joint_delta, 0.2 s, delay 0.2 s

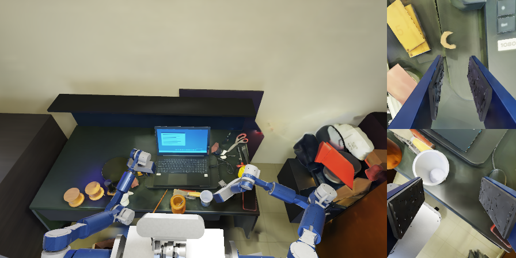R joints -25 54 20 -113 59 81 34, 406 -191 186, 34 25 -91, 60 -80 0, 59. L joints -125 -105 104 -67 6 94 -12, 573 263 71, 20 -3 -98, -13 -99 0, 25. Camera -116 -52 1245, 68 2 -73, 3 -100 1

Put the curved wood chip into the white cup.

R502504501507500501496501 L495552519504409468699501
